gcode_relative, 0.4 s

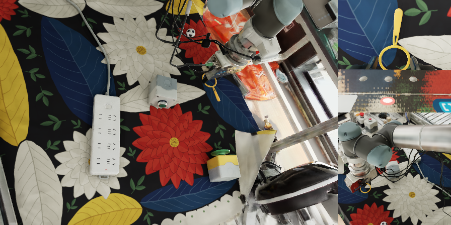R 519 261 50, 0 1 -100, 4 -100 -1, 58. Camera 799 -376 760, -24 50 -83, 39 83 39

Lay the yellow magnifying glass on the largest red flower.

G91 G1 X70.2 Y-89.3 Z-0.8 A-0.1 B-0.1 C-0.9 S45.5
